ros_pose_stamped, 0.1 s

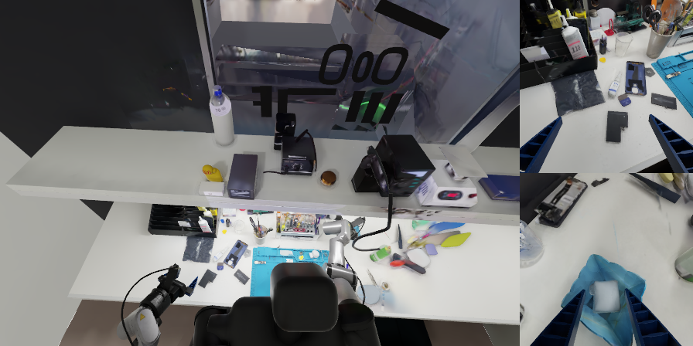R 511 -490 73, 26 -62 -74, -92 -39 0, 48. L 239 407 229, 74 -32 -59, -38 -93 2, 101. Camera -42 78 1303, 64 -1 -77, -1 -100 1
right_pose: {position: {x: 0.5114, y: -0.4897, z: 0.0728}, orientation: {x: 0.778, y: -0.515, z: 0.301, w: 0.199}}
right_gripper: {position: 0.0479}
left_pose: {position: {x: 0.2393, y: 0.4069, z: 0.2286}, orientation: {x: 0.876, y: -0.165, z: 0.444, w: 0.097}}
left_gripper: {position: 0.1010}

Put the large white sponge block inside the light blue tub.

right_pose: {position: {x: 0.5115, y: -0.4896, z: 0.0726}, orientation: {x: 0.778, y: -0.515, z: 0.300, w: 0.199}}
right_gripper: {position: 0.0492}
